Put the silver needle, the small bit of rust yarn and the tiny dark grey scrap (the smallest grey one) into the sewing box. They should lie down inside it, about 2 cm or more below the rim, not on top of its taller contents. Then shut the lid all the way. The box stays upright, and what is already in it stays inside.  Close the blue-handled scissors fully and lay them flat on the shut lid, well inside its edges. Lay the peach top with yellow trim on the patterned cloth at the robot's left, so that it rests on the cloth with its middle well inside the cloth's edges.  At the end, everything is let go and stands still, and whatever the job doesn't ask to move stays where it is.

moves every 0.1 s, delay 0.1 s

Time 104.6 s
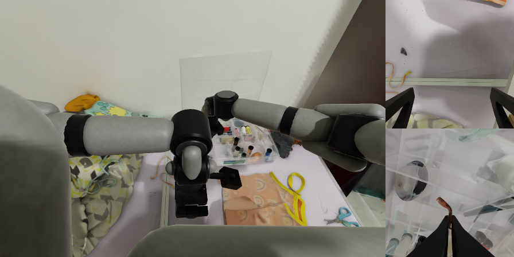C546 R516642367501600500459500591003e573562303 L501622302501600501506501400084e431548289

R498513496
R498515495
R498515494
R498514495
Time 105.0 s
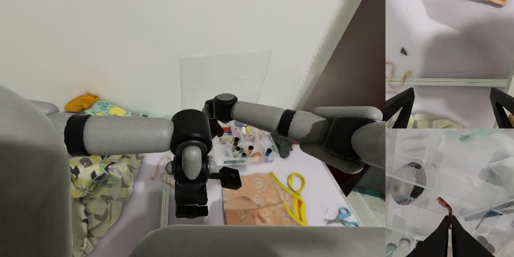C546 R516645367501600500459500591003e572564303 L501622302501600501506501400084e431548289

R498514495
R498511495499500501514
R498508495499500501511
R498506495499500501508
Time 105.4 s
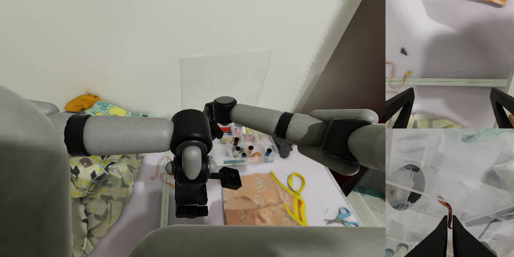C546 R515647367501600500458500591013e572565303 L501622302501600501506501400084e431548289

R498506495
R498506495
R499505496
R499502498
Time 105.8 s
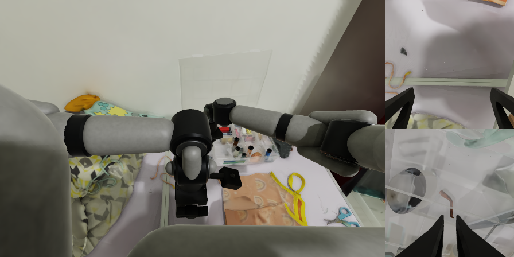C546 R515648366500600500458500591013e572565303 L501622302501600501506501400084e431548289

hold
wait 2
R500485498
R500470497
R502467499
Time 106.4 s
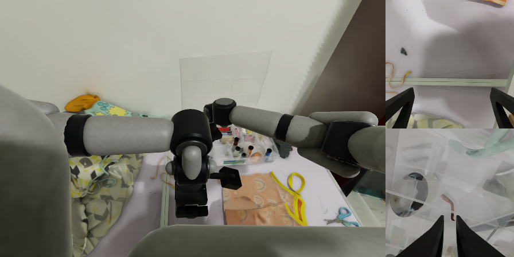C546 R512645364498600498457501590013e573564303 L501622302501600501506501400084e431547289

R511464504 Le504482504
R515461501501502498500 Le505477505
R514466500 L500497504
R523477498501506498509 L502499502
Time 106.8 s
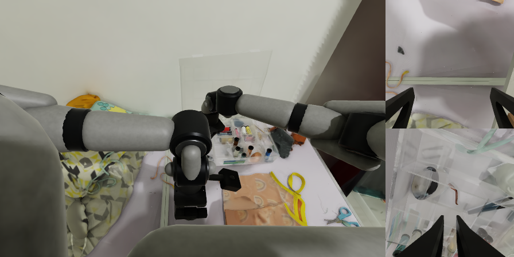C546 R515632364498600500458500591013e580559302 L500622301500600500506500400084e432543290

R535486493500510498509
R543489492500511498506 Le507475504
R543490493501511498509 Le508471504
R540491494501511498508e525481488 L498497503
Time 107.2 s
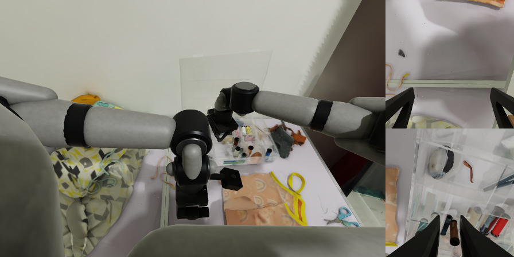C546 R526630360499600499469501595023e587556299 L501623301501600500506500400084e433540290

R540492493501511499505e524482487
R527492498501506499500 Le507480503
R527491498501506498509 Le509475503
R531491494501508499508 L498498501
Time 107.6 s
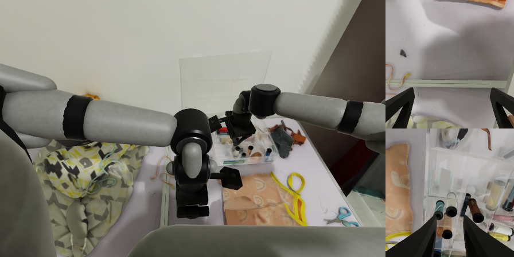C546 R538629356499600498479501598031e596552294 L501622301501600500506500400084e434536291

R540491493501511499505
R530494497501508499500 L499501498
R527495496501507499509 L488507505499502500484e501478495
R529496490500509500508 L476512513499504500484e497472488
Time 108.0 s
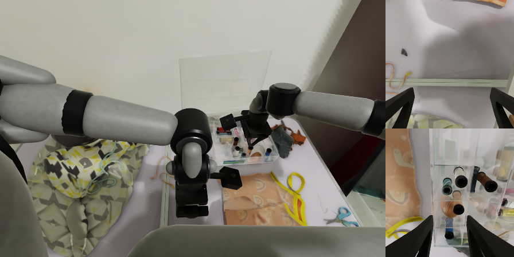C546 R550627354500600500490499599041e603548288 L501624301502600499504499400075e434531290

R538496489499511500505 L468512521501504501493
R529498493499508499500 L478507513
R527498492499508499509 L479508510500502501485
R528497489500508500508 L476511513499505500485
